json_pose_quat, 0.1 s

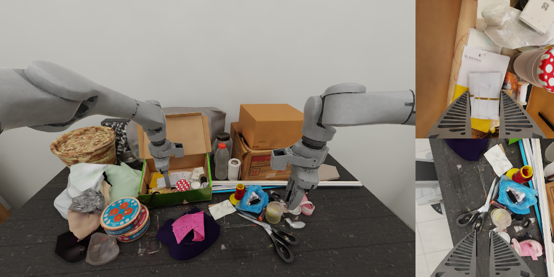R 271 -260 169, 0 0 -100, 98 -18 0, 28. L 487 218 61, 12 0 -99, -94 -31 -12, 62. Base. Camera -118 26 649, 86 0 -50, 0 -100 1
{"right": {"position": [0.271, -0.260, 0.169], "rotation": [0.000, -0.768, -0.641, -0.002], "gripper": 0.028}, "left": {"position": [0.487, 0.218, 0.061], "rotation": [0.035, -0.807, 0.588, -0.051], "gripper": 0.062}, "base": [0.000, 0.000, 0.000]}

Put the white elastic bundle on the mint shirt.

{"right": {"rotation": [0.001, -0.768, -0.641, -0.001], "gripper": 0.029}, "left": {"position": [0.487, 0.217, 0.067], "rotation": [0.034, -0.806, 0.589, -0.051], "gripper": 0.057}}
